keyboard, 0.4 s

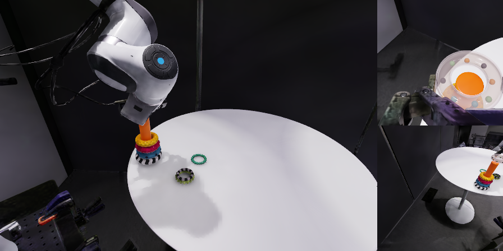R -172 279 618, -35 61 71, 90 0 45, 84. Camera 494, -1 48 88, 100 2 0

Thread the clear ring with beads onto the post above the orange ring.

> a1 f1 x41
